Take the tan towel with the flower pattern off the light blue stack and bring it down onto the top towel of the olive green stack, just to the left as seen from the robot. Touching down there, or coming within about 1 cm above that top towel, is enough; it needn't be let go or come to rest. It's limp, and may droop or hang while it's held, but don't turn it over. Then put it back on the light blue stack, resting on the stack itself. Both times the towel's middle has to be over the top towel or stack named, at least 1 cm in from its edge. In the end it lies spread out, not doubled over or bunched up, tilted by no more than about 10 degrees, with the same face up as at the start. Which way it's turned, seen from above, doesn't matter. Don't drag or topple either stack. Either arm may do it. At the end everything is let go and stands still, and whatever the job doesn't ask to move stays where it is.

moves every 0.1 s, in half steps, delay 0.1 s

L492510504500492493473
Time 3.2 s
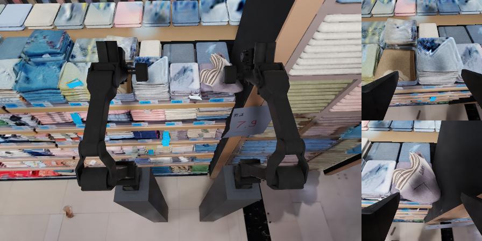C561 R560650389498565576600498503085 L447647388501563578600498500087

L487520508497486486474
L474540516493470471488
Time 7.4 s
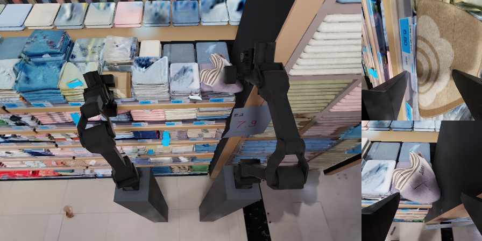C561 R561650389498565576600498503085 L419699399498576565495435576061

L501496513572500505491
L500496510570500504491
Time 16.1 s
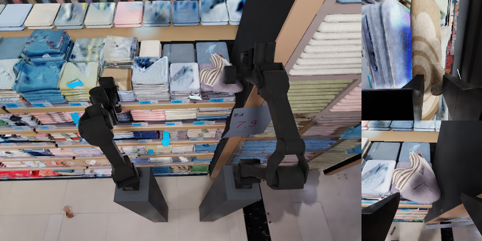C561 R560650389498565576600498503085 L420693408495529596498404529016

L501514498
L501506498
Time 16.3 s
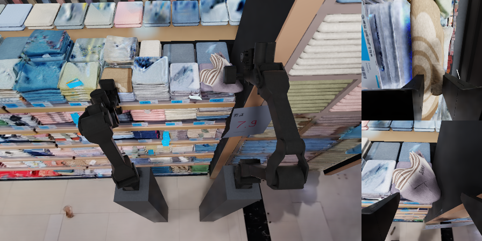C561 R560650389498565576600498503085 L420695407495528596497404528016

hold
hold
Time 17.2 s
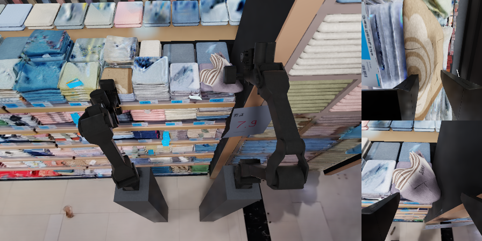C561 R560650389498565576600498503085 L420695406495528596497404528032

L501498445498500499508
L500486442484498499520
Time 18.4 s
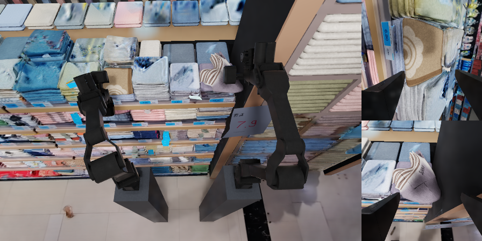C561 R560650389498565576600498503085 L420678391495558581494419558069

hold
hold
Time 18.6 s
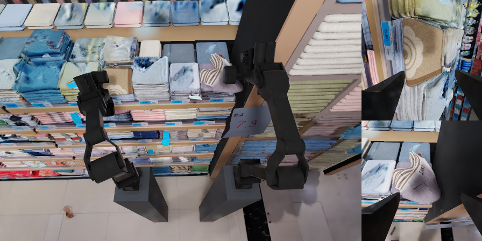C561 R560650389498565576600498503085 L420679391495558581494419558069

hold
hold
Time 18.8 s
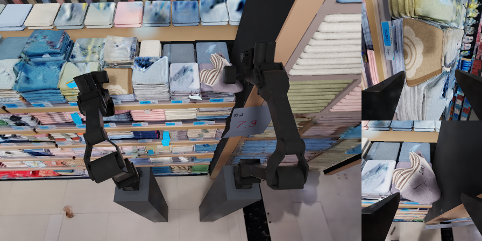C561 R560650389498565576600498503085 L420679391495558581494419558069

hold
hold
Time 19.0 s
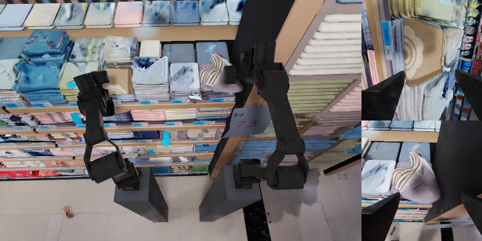C561 R560650389498565576600498503085 L420679391495559581494419558069

hold
hold
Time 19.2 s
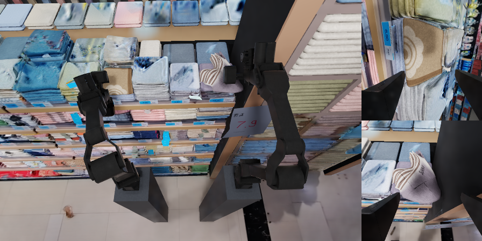C561 R560650389498565576600498503085 L420679391495559581494419558069

hold
hold
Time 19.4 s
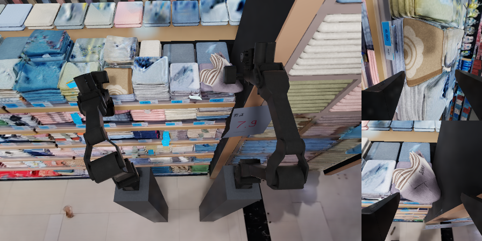C561 R560650389498565576600498503085 L420679391495559581494419558069

done
